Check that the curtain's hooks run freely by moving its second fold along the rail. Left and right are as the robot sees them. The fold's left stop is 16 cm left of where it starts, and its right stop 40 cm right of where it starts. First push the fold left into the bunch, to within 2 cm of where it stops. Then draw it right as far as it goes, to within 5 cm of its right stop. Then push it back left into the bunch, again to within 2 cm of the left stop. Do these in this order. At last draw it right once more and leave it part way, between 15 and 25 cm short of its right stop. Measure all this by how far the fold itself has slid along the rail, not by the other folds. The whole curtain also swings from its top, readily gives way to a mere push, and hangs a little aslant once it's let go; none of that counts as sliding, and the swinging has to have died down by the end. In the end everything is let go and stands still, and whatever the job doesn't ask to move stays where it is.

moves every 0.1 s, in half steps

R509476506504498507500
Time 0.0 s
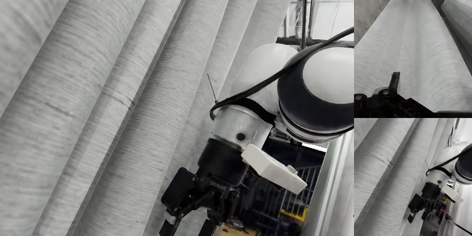C489 R515526349494599511429504430088e629441296

R519452511512498514500
R533414521521496525500
R549384530529494534500
R562368536534492540500
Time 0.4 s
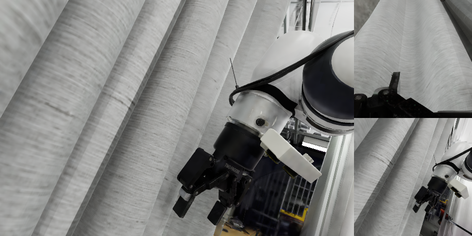C489 R517514352484597519429502430088e638444291

R570364538536492541500
R570368538537492542500
R566372538537492542500
R561374542538492540500
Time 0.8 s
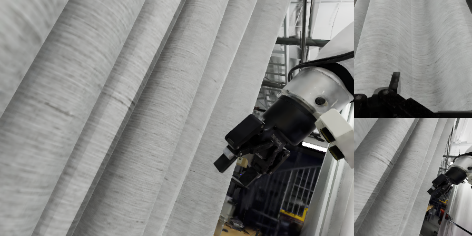C489 R523495356467589531431499428088e653453283

R556376545538492540500
R550374546538492540500
R546374551538492540500
R541374555538494540500
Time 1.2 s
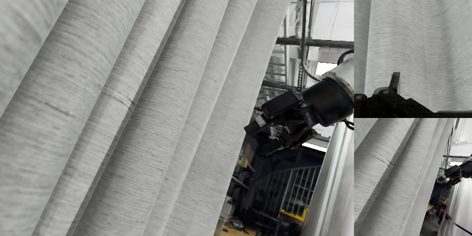C489 R530472363446571544434497425088e665463278

R536372555539494537500
R531372558539496537500
R527372559539496537500
R522372562539496537500
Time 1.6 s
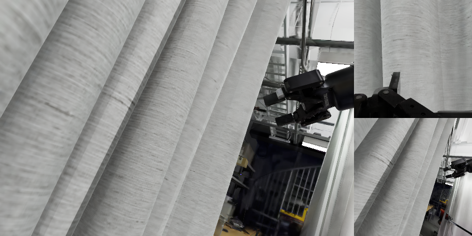C489 R533451370432550553437496423088e669467277

R517372563537496535500
R514372565537496535500
R508368564536496536500
R501366567536494536500
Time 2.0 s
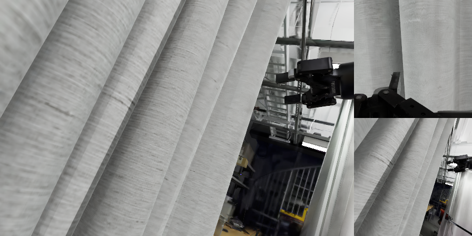C489 R536432379423525559439497421088e669467279

R492364568535494535500
R486378562531494530500
R481392555528494525500
R482426538519496514500
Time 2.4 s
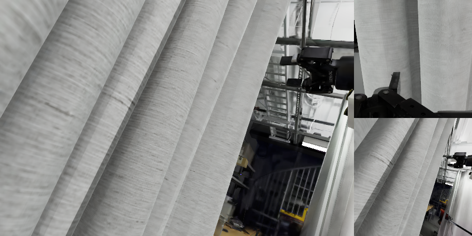C489 R536415386419504559441497419088e668462286

R485454524513498506500
R490474514510500501500
R497482509508500502500
R498486508507500500500
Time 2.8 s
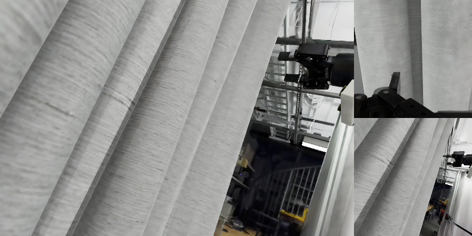C489 R535413388419502558442498419088e667460289

R500488507507500500500
R497490507
R496494505
R497496502
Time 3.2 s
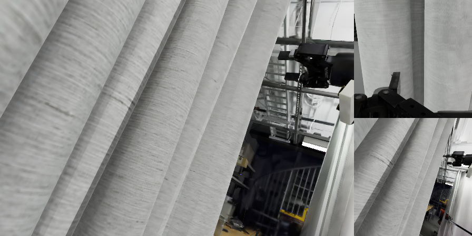C489 R535411389419500558442500419088e667460290

hold
hold
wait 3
R489502509
R480502520
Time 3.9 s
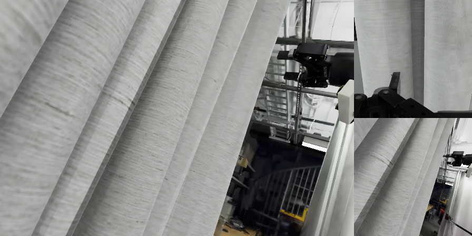C489 R534411389419500558442500419088e666459291

R461500532
R448500541
R455498534500500500460
R470496524500500500460
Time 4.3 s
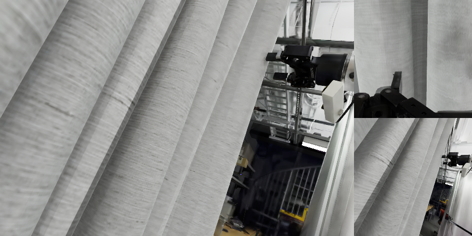C489 R529412394418500558442500418080e662455294

R487494513500502500460
R498494504500502500460
R503494501500500500460
R503498501500500500460
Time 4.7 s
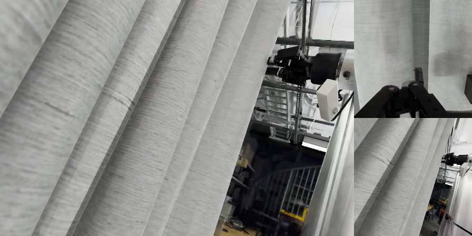C489 R527411395419500558442501419040e661453295

R502500499500500500460
R502502499498500501465
R502502499498500501476
R502502499498500501486
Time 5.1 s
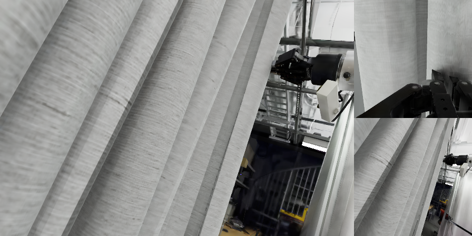C489 R528411396419500559441500419008e661453295

R495502492500498500491
R494498487500498500494
R499494491501500502494
R499494491501500502494
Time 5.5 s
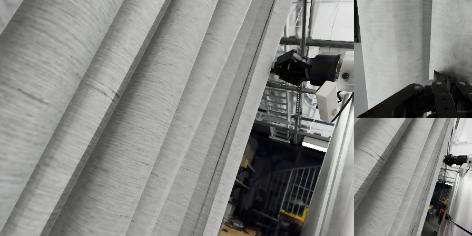C489 R528412396419500558442501419006e660453295

R499494491
R500494493
R500494493
R501494494
R494488480
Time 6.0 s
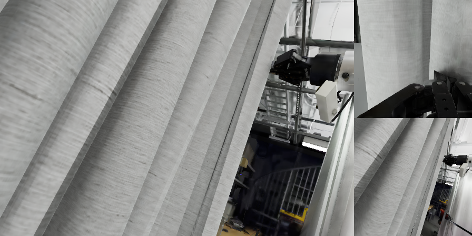C489 R527412395419501558442501419006e660453295

R486482464
R475478440499500503495
R463472419
R466468422
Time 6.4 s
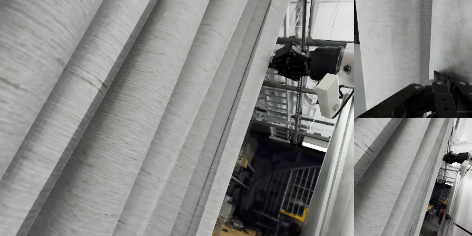C489 R523412388419501559441500419006e658453290

R467464417
R468460415
R478458426
R477454422
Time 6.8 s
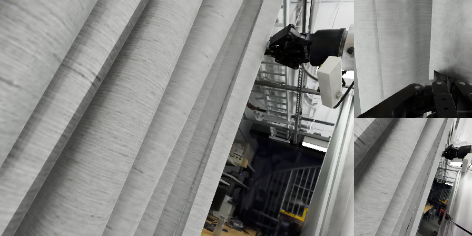C489 R517412378419502558442500419006e654453284

R477450417499500506495
R482448426
R480448422500500507495
R478448423500500507495
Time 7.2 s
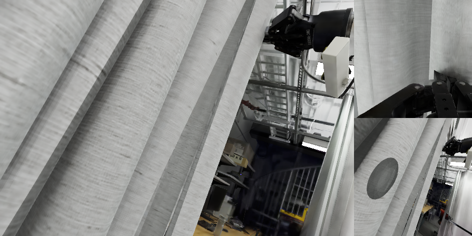C489 R511412366419503558442499419006e652455277

R481448431502500506495
R483446437502500506495
R487446444502500506495
R492444455502502506495
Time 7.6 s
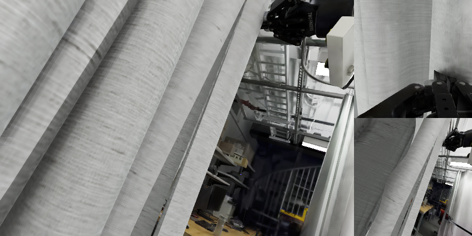C489 R507413357418503558442498418006e650456272

R498452468503502505495
R502460477504502507495
R506464484504500507495
R508468487504500507495
